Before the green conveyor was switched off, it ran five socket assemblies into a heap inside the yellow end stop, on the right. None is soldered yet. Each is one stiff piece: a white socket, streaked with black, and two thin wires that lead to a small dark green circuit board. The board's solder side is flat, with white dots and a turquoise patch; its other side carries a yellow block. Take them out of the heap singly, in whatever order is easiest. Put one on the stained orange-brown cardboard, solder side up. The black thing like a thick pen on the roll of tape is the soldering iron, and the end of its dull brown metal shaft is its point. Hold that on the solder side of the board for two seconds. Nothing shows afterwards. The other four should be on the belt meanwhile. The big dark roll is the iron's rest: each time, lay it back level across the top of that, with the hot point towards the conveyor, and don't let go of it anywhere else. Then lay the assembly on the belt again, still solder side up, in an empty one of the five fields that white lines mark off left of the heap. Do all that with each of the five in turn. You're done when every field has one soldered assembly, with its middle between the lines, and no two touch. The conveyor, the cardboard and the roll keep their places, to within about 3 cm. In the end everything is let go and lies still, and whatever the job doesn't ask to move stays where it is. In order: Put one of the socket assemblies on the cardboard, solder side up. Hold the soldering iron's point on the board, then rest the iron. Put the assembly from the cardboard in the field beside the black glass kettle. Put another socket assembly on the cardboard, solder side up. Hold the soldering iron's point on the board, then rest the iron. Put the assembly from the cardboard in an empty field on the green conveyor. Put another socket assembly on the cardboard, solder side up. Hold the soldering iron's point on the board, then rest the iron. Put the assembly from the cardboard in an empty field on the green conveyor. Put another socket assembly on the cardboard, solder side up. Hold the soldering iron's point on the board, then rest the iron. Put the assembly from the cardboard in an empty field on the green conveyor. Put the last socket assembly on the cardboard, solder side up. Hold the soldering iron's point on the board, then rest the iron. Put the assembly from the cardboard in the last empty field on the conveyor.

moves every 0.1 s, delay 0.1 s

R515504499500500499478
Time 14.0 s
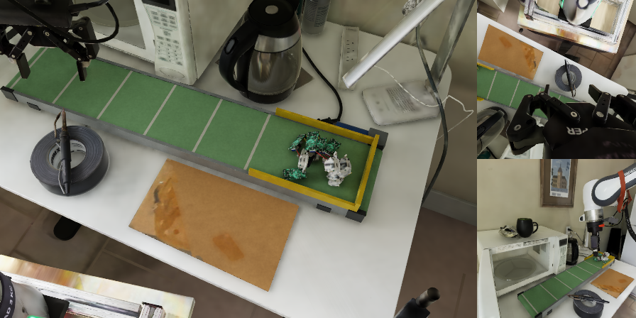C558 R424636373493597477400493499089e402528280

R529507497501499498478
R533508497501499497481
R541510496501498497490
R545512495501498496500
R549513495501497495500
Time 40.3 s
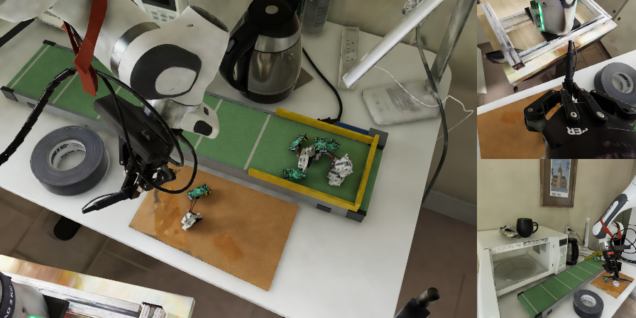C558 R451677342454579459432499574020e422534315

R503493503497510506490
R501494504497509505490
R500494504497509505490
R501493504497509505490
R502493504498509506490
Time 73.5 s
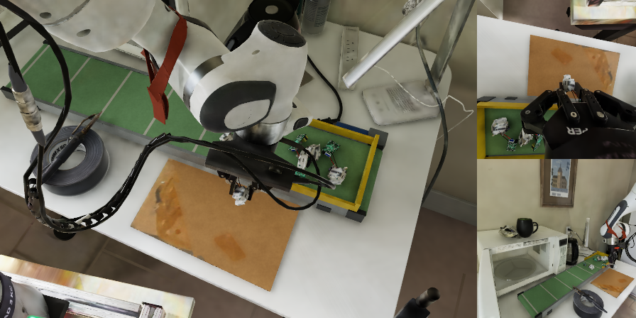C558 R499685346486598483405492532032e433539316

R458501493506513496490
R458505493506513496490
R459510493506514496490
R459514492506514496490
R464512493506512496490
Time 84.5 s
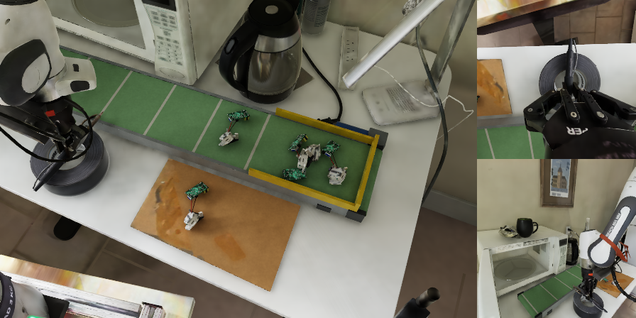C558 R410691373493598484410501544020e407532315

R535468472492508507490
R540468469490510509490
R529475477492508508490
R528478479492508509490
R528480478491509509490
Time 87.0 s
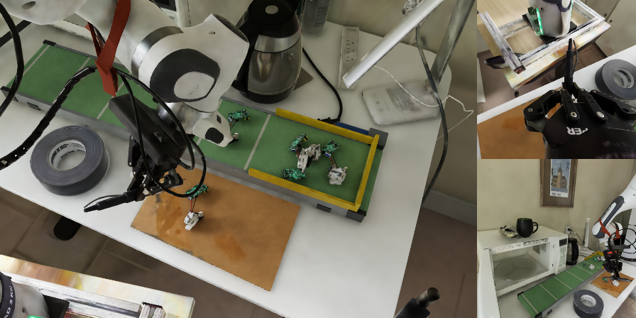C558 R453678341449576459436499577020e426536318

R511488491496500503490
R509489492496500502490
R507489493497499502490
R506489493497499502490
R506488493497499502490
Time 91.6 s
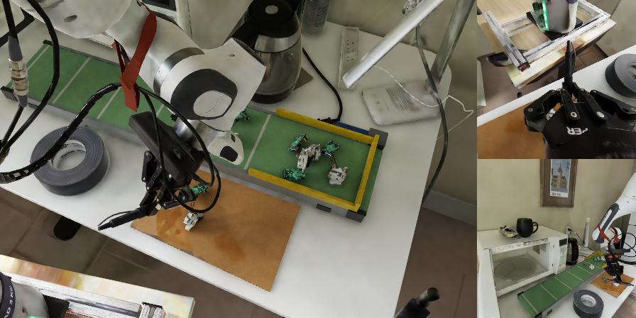C558 R457685338447573457437500577020e431541324

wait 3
R495489506
R489477511
R478476520503496497490
R467475527506493495490
R460478530507492493490
R456485531509491492490
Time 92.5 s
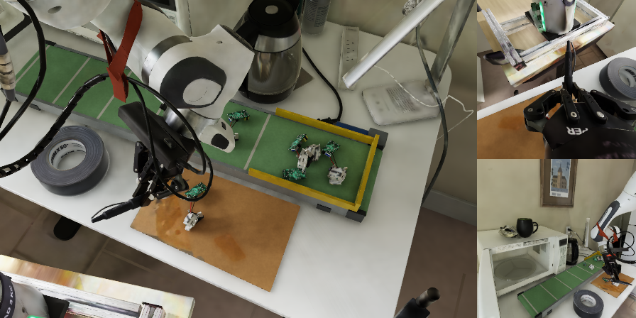C558 R451681344451576457432498573020e427539321

R456490529509491491490
R458493527509492491490
R459495526509492491490
R459495527510491491490
R460495527510491492490
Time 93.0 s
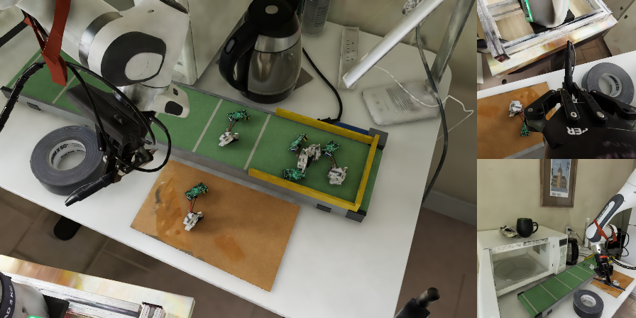C558 R436681355464584460422497563020e418534317

R459495527510491492490
R459495528510492492490
R460495527510492492490
R460499527510492492490
R462501526510492492490
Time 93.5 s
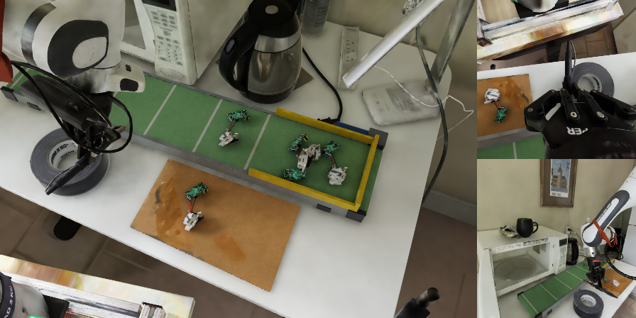C558 R421683366478591466414498552020e411532314

R466503523509492493490
R473502518507494495490
R481505514505496496490
R487507511504497496490
R490510509503498497490
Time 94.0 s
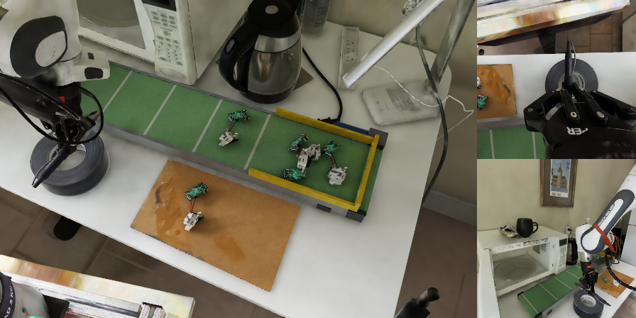C558 R412685372485595473410499544020e407532315

R491511508503498497490
R493509507502498497490
R495509505
R496508504
R497509504
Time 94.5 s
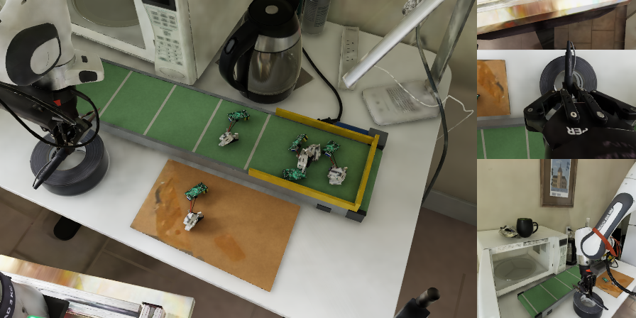C558 R410689373487596475410499543020e407533318

R498509504
R498507504
R497504504
R497501504
R497501504
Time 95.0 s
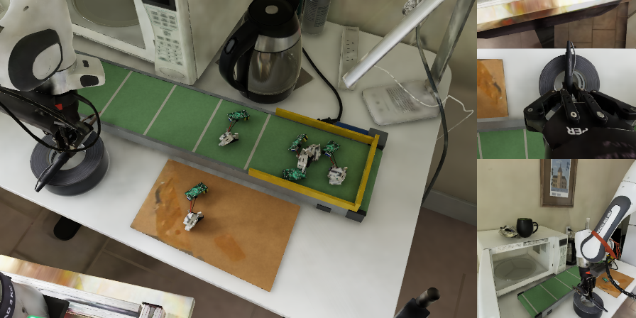C558 R410691373487596475410499543020e408534320

R497501504
R497501504500500498523
R497501504500500498523
R497501504500500498523
R497501504500499499514
R498500504500499499506
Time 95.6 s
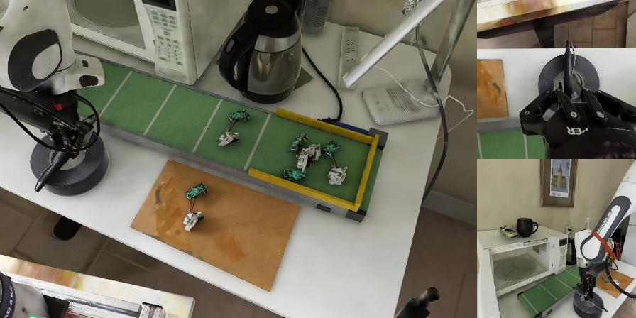C558 R409691374488596476410499543043e407534320

R500500503
R502500503
R503500502
R503500501
R502500500
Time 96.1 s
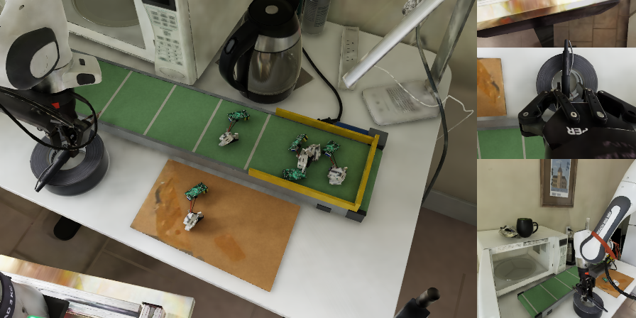C558 R409691375488596476409500542043e407534320

hold
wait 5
R506486499
R513472499
R525470492500500500524
R535470486501501499524
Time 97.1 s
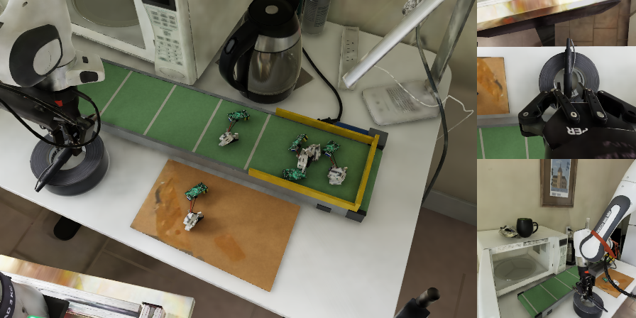C558 R412689375489596475410501543045e408533319

R540476480502501499521
R543484473502501500512
R542490469
R541494469502500500500
R541496470
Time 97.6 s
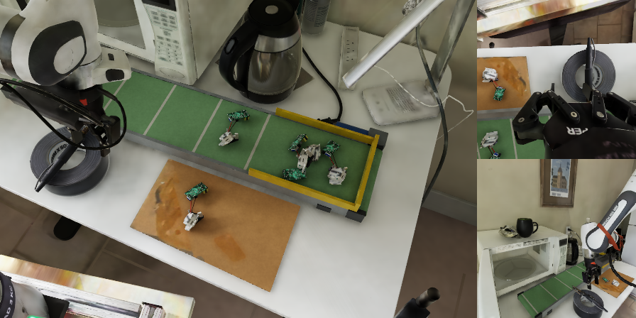C558 R429684369490597477411502545066e410531312

R541497472503500499500
R540498474504500499500
R541499475504500499500
R541499475504500499500
R540499476505500499500
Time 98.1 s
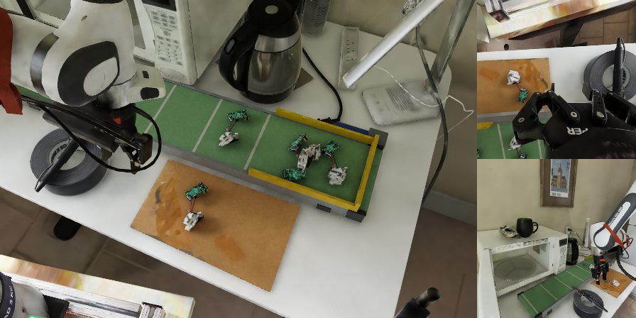C558 R445685360491597478412503547066e413531308

R541499476505500499500
R541500476505500499500
R540501476504500498500
R540502477504500498500
R537503479503500499500
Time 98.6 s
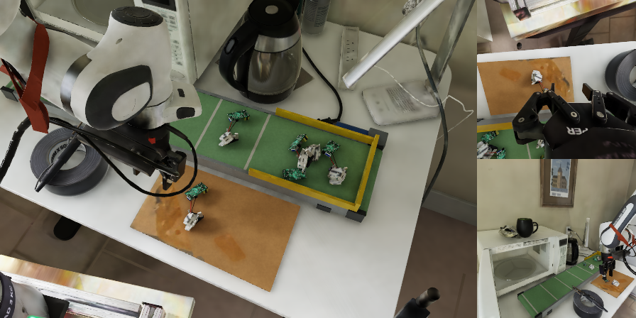C558 R461685351493598482413503549066e417531306

R534503481503500499500
R530503485
R522503491
R519503493
R516503494
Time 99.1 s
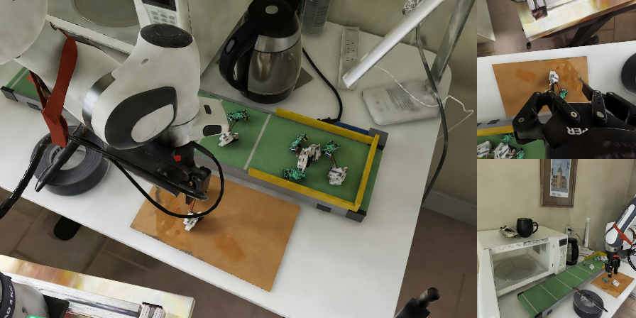C558 R470686346493598483414502550066e419531306

R516502494502498499500
R515502494
R514501495
R514501495
R514501495502499499500
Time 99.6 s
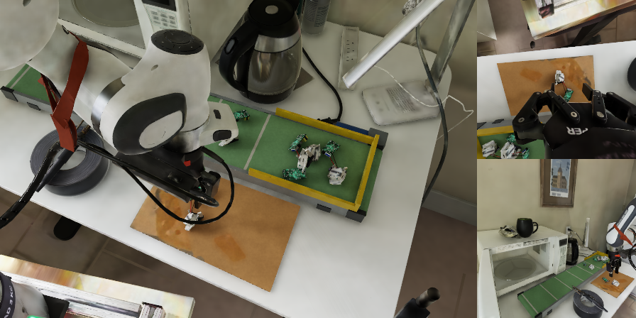C558 R474686344494598484414503550066e421532307

R513502495
R510502496
R507502498
R505501499
R504501500
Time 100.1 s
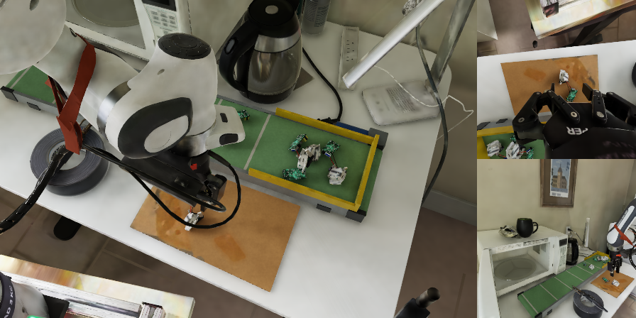C558 R477686343494599484414503550066e422532307

R504501500
R504501499
R503501499
hold
hold
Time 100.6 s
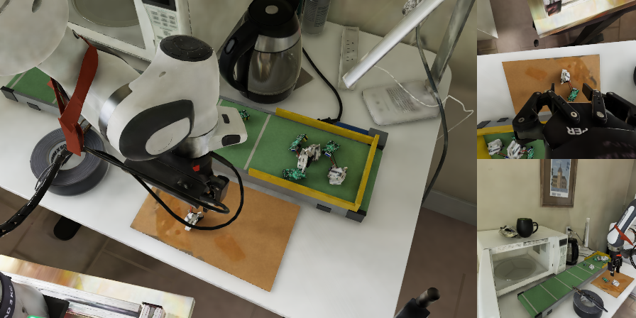C558 R478686342495599485413503549066e422532307

R498500502
R498500502
R498500502
hold
hold
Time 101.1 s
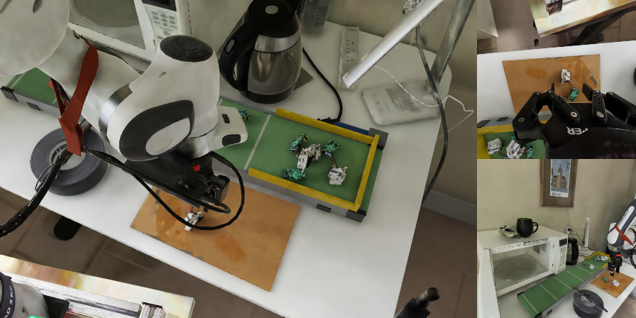C558 R478686343495599485413503549066e422532307

hold
R499515499500501501485
R498530498500501501485
R498529497500500501488
R499533495
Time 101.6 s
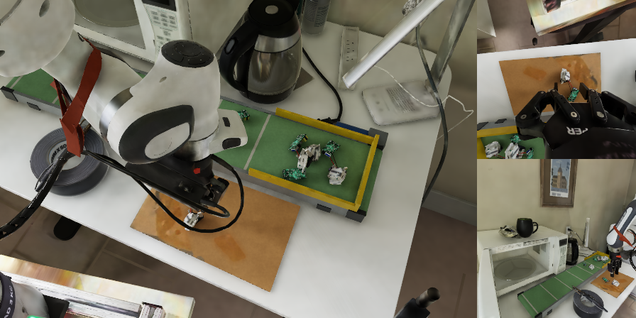C558 R477691343494599486413502550051e424534310

R500533496
R500529497
R501526498
R501517496
R500510495
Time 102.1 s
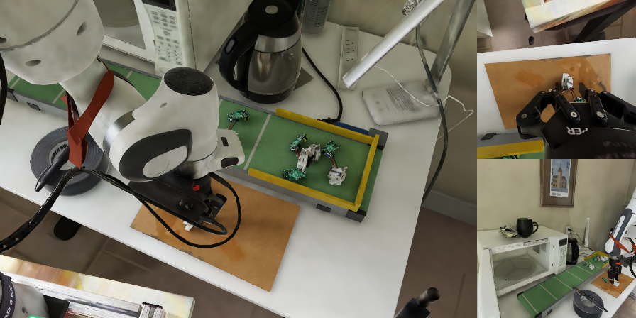C558 R476701341494599486413502550051e430538318

R501504496500500500460
R501500498500500500460
R500499500500500500460
R500499501500499500461
R500499501500499500469
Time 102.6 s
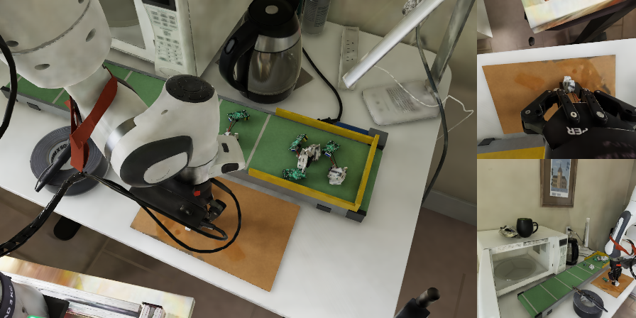C558 R477702340494599485414502550032e431539320

R500499501500499500469
R500499501500499500469
hold
hold
hold
hold
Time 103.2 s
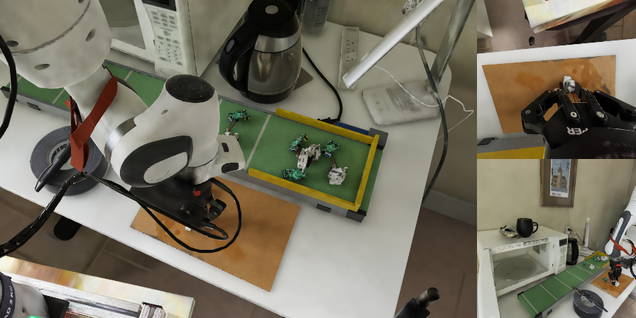C558 R477702340494599485413502550032e430538319

R495483498
R491467495
R487456512501504501490
R482450529501507503490
R481458541501509503490
R483469545501509503490
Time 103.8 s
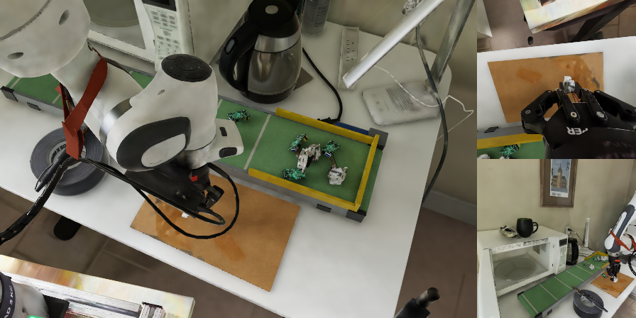C558 R475693345493599487414501551032e426535314

R486481545501509504490
R488489544500509504490
R491493544499510504490
R492495544498510504490
R493497545498510505490
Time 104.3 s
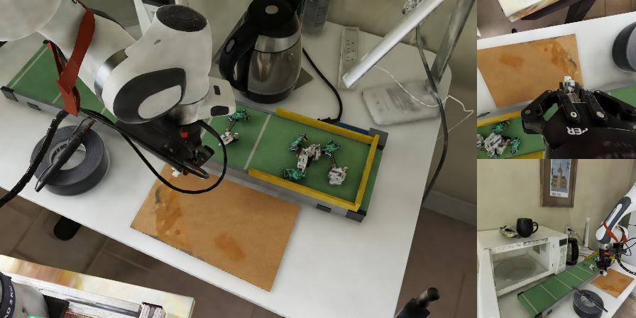C558 R470685365489599492419496559031e421534314

R493498546498509505490
R494499546498509505490
R494502546498509504490
R494505544498509504490
R494507540498509504490
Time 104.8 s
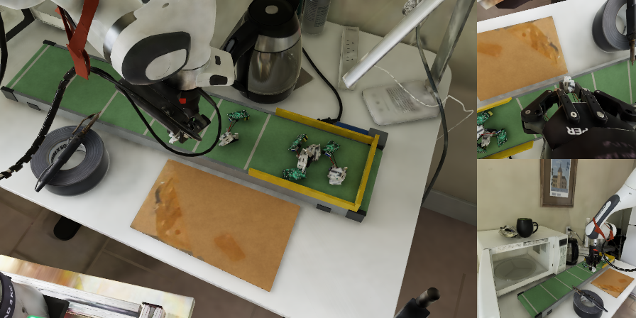C558 R468683383484599495425491565031e422537321

R495507531498508504490
R497512523497506503490
R498514517497505503490
R498516513497505503490
R497515510497505503490
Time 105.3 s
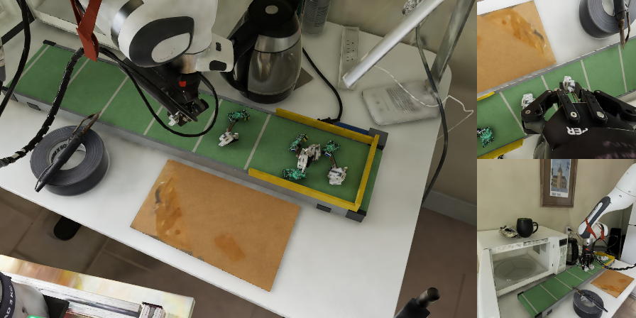C558 R467686392482598496428489569031e424540327

R497512507497504502490
R498511505498504502490
R498511503498503502490
R499512501498503501490
R499513501498503501490
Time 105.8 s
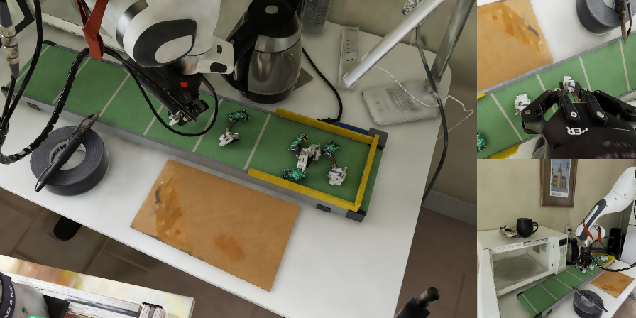C558 R466689394481598496429489570031e425543331

R499511500498503501490
R500509501
R501507501
R501505501
R500504501
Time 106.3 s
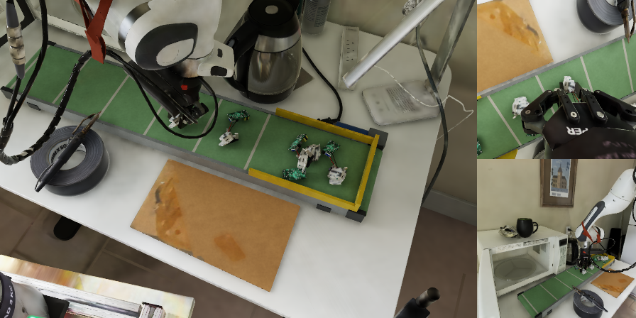C558 R466691394480598495429489570031e426544332

R500504501499502500521
R500503500499502500521
R500503500500502500521
R500502500500501500514
R501501500500501500506
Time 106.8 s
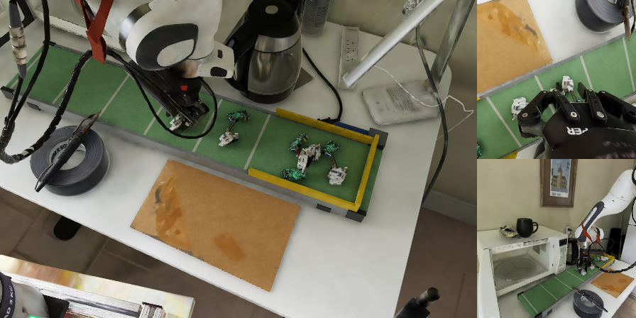C558 R466692394480598495431490571053e426545333

hold
hold
hold
hold
hold
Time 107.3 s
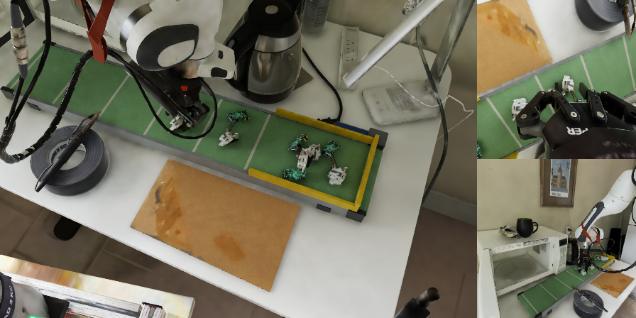C558 R466692395480598495431490572053e427544332

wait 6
R508485497
R515470496500499500500
R528466491500496500514
R536465484500494500514
R542469478499492500511
R532477479499492500500
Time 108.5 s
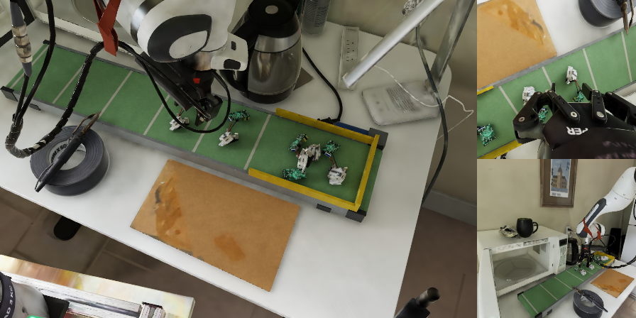C558 R476685394481598497430488571067e428543330

R532483478498492500500
R533487478498491501500
R538488477498490501500
R532491481498491501500
R535493481498491500500
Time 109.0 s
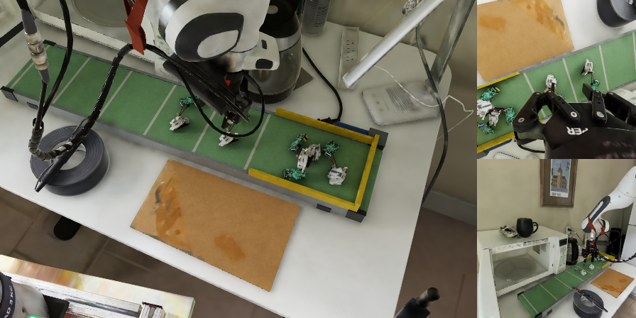C558 R489680388482598498426488566067e431543327

R537495481498490500500
R542495479497490500500
R534496482497491501500
R536495481497491501500
R538495481497491500500
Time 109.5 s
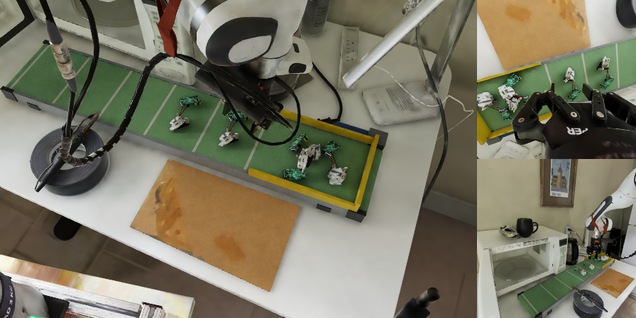C558 R503678383483598498421487560067e436545326

R543494479497490500500
R535495482497492500500
R536495482497491501500
R538495481497491501500
R543494480498490501500
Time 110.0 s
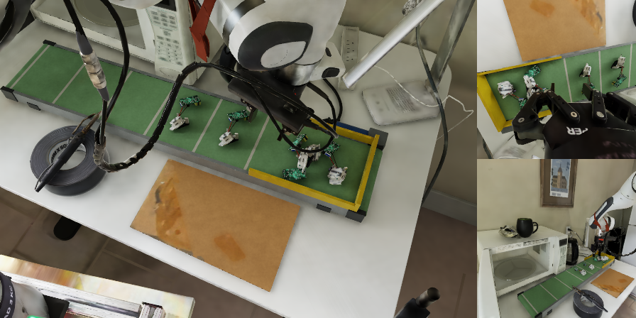C558 R516677378484599497417488554067e441548326

R536495482497491501500
R537495481497491501500
R539495481497491500500
R543495480497490500500
R535496483497491500500
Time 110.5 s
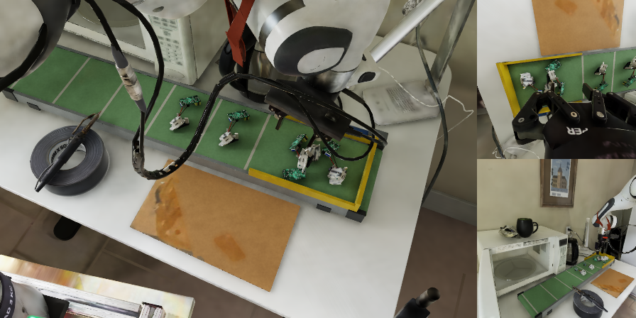C558 R530675372485599498413488547067e447552326

R536497482497491501500
R536497482497491501500
R536497483497491501500
R533497483497492501500
R525498486496493501500
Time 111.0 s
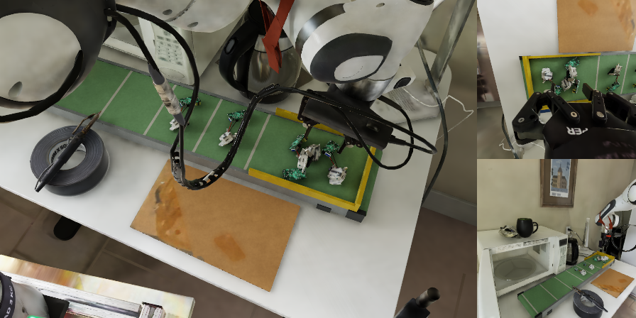C558 R543674367485599498410488541067e453557326

R520502489496494501500
R515504491496494501500
R513505492497494501500
R511505491497494501500
R509504491497495501500
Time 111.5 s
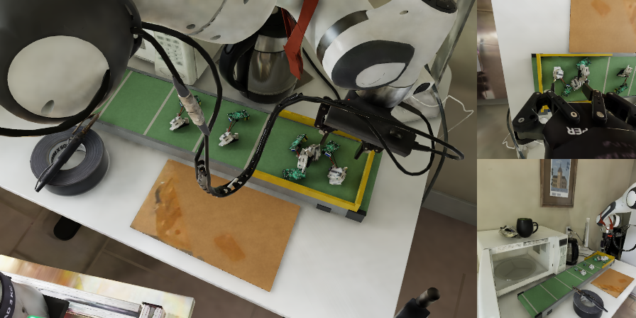C558 R550676365486599497408488538067e457562326

R508503492497495501500
R508502492497495501500
R507502493497495501500
R504500494497496501500
R502499494497496501500
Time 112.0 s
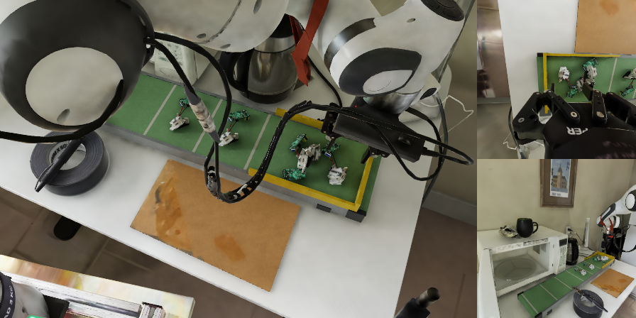C558 R553678364487599497408489537067e459564326

R500498495497496502500
R499497495497496502500
R499497495497497502500
R499498495497497501500
R500498496497497501500
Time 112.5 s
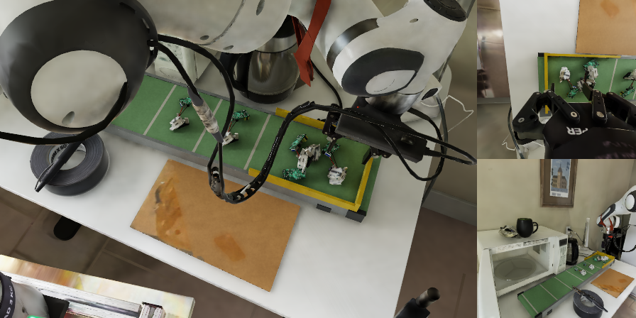C558 R553678364486599496407488535067e460565326

R500499497
hold
hold
hold
hold
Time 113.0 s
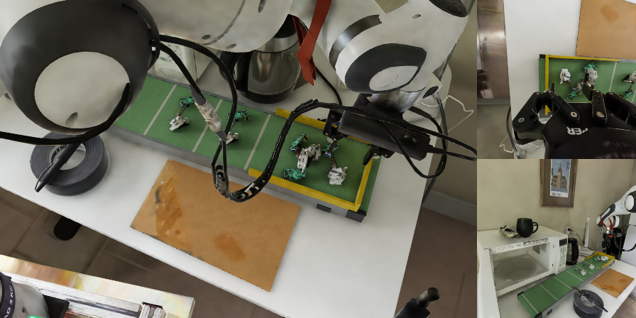C558 R553678363485599494407488533067e460565326

hold
hold
R498514499500501500487
R497529499500501500487
R497529499500501499490
R498533501
